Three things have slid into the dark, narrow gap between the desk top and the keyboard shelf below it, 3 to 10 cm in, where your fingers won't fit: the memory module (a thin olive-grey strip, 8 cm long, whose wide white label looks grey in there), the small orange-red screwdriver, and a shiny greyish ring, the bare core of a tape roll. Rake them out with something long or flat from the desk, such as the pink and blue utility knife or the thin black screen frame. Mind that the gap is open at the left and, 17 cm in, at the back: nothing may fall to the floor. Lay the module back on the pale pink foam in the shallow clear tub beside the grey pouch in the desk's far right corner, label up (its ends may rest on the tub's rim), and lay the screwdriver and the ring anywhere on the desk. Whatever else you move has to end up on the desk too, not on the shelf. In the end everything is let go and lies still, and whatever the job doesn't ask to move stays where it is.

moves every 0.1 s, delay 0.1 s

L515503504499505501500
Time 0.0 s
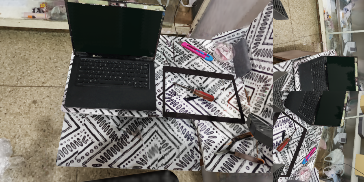C564 R587594291468557576593501538108e599547155 L420603268513561578599498485108e440555139

L529506507498510502500
L528505507498509501500e472489502
L528505506498509501500e468489505
L533507506497511502500
L536507508497512502500
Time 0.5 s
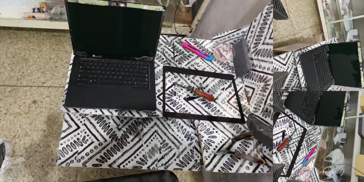C564 R587594291468557576593501538108e599547155 L432605271523564574595500470108e430553141

L524504506499509501500
L524504506499508501500
L530506508498510502500
L536505510498512502500e466508529
L525503507499508501500e475504521
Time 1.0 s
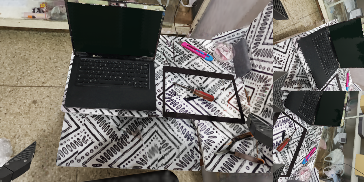C564 R587594291468557576593501538108e599547155 L447609275534568566589501454108e417556150

L525503506499509501500
L531506507498511502500
L535506509498512502500
L524504507498508501500
L523504507498508501500
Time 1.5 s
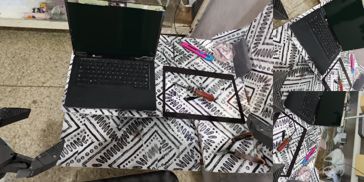C564 R587594291468557576593501538108e599547155 L462611278543571556579501439108e404560166

L529506509498510502500
L534506510498512502500
L524504507499508501500e488505536
L523505508499508501500e491504536
L529508508498510502500
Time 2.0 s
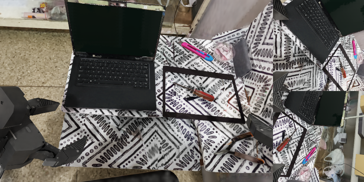C564 R587594291468557576593501538108e599547155 L476614282549574546568500427108e398566185

L533508510498512502500
L523504508499508501500
L523506508500507502491
L529510508499509502491
L535510508499511502493
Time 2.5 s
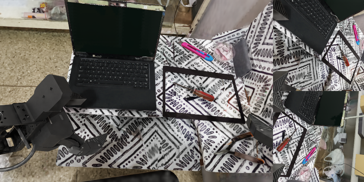C564 R587594291468557576593501538108e599547155 L490618286554577535555500416105e399572205

L522507506500507502500
L523508505499507502487
L528512508499509503487
L533512509499510503489
L521509506500507502495
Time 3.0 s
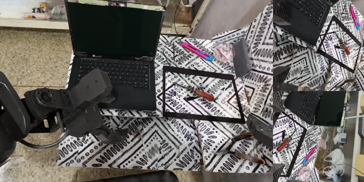C564 R587594291468557576593501538108e599547155 L505623289555579525541501409090e407576223

L521509506500507502486
L527513507499509503487
L533513508499510503490
L520510507500506502500
L520510507500506502486
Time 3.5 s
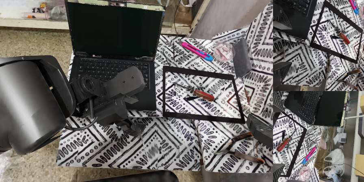C564 R587594291468557576593501538108e599547155 L518628293555582516527501404075e416576238

L527513507499508503487
L533513508500510503490
L520511507500507502500
L519511507499506502486
L524513508500508503487
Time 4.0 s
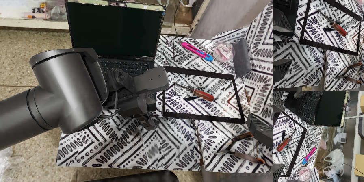C564 R587594291468557576593501538108e599547155 L531634296554584508514501401061e427575249

L527512508500509503490
L519512507500506503500
L515509507500505502489
L513507504499504502490
L510506505500503502492
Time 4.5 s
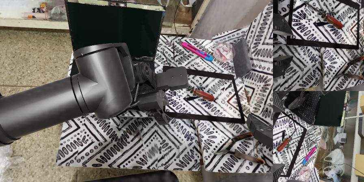C564 R587594291468557576593501538108e599547155 L542639299552586501501500400046e438572257

L509505504500503501500
L506504503
L505503503500502501500
L505503502
L504502503
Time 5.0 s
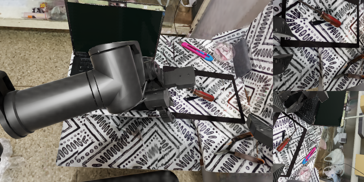C564 R587594291468557576593501538108e599547155 L546641300550586498497500400040e444571260

L503503502500502500500
L504502502
L503502502
L502501501
Le500496504
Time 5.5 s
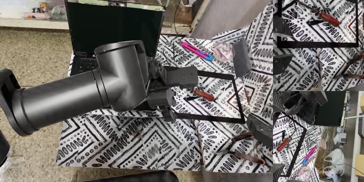C564 R587594291468557576593501538108e599547155 L548642301550586497495500400040e446570261

Le500496504
L498500502
L498501501
hold
hold
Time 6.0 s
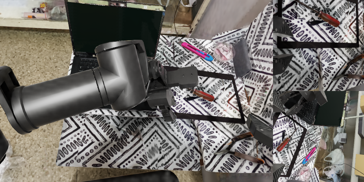C564 R587594291468557576593501538108e599547155 L548642301550586497495500400040e446569262

hold
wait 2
L504508501
L506515501
L506518499
L504514500
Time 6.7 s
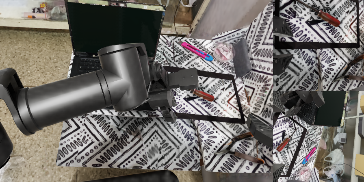C564 R587594291468557576593501538108e599547155 L550645301550586497495500400040e448570261

L502511500
L501509500
L501509499
L501506499
L500505500
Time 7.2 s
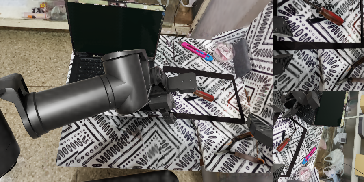C564 R587594291468557576593501538108e599547155 L551650301550586497495500400040e450571260

L501505500
L501506499
L500506499
L500505500
L500503500
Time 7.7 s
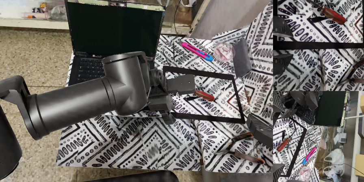C564 R587594291468557576593501538108e599547155 L551652301550586497495500400040e451572260

L500502499
L500502499
L500502499
L500502499
L499502499
L499502499
L499502499
L499502499
L499502499
L499502499
L499502499
L499502499
L499501499500500501460
L499500499500500501460
L499501497499500501470
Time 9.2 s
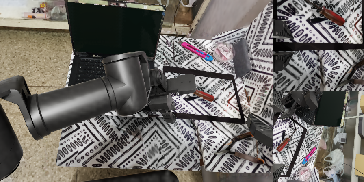C564 R587594291468557576593501538108e599547155 L551652302550586498495501400026e451572260

L498501498499500501480
L498501498499500500480
L498501498499500500480
L498501498
L499501499
L499483499
L499466499
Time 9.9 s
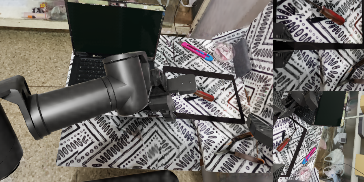C564 R587594291468557576593501538108e599547155 L551651301550587497495499400021e450571260

L493464495
L484472487503500498490
L480482484
L482486481
L480491480
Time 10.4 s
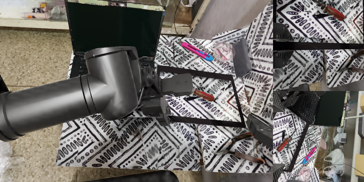C564 R587594291468557576593501538108e599547155 L542641293549587497495499400021e439570259

L477495479
L488495487
L487495487
L481494483
L476496480
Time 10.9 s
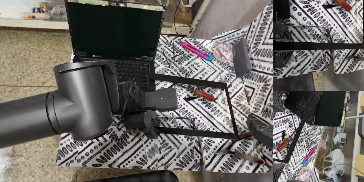C564 R587594291468557576593501538108e599547155 L531641283549587497495499400021e426571252

L488495488
L487495488
L481495484
L476496480
L487495487
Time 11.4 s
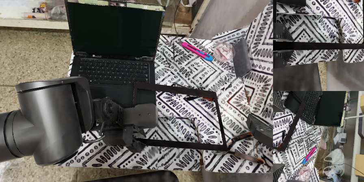C564 R587594291468557576593501538108e599547155 L519641273549587497496499400021e414570244

L487495487501499499490
L481495483
L476496480
L487495488
L487496488e485495481
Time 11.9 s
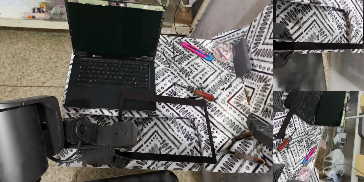C564 R587594291468557576593501538108e599547155 L508641263549587497497498400021e403566234

L481496484e480490475
L476497478
L487495489
L487496488
L481496484
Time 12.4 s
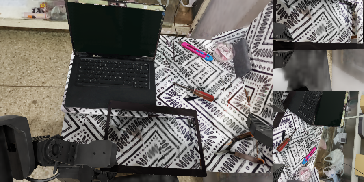C564 R587594291468557576593501538108e599547155 L498641253549587497497498400021e394561224

L475498479
L486497488
L488504489
L484510486
L481513484
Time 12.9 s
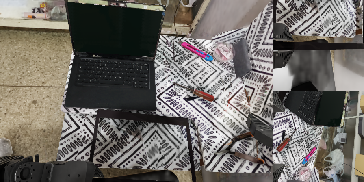C564 R587594291468557576593501538108e599547155 L488642244550587498496499400021e387552215

L490519493
L498523500
L500522502
L501513502
L502510504e503508496
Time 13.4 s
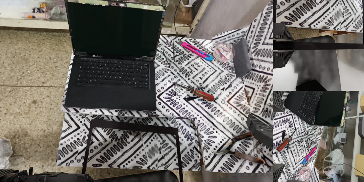C564 R587594291468557576593501538108e599547155 L483653240549587497497498400021e386552211

L503510505e504509496
L503509505
L502507505
L503504505
L503503505
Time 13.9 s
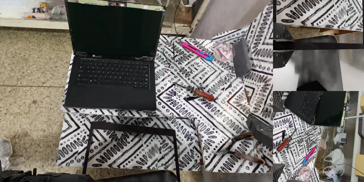C564 R587594291468557576593501538108e599547155 L483658239549587497497498400021e388555210

L504503505
L503503505
L503503505
L503502506
L503500505
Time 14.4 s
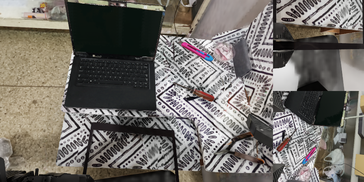C564 R587594291468557576593501538108e599547155 L483661239549587497497498400021e388556211

L503498505
L504498505
L503498505
L503497505
L502498504
L502498504
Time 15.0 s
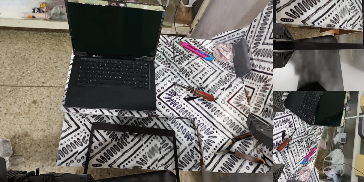C564 R587594291468557576593501538108e599547155 L484661240549587497497499400021e389557211

L501499503
L501499502
hold
hold
L506500514500499500490
L512500528
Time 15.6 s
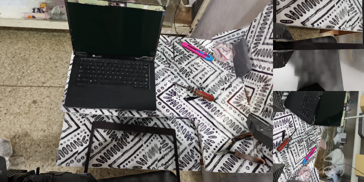C564 R587594291468557576593501538108e599547155 L485661241550587498497500400021e389557211

L509500525
L508500526501498500490
L511501529
L512500531
L511501532
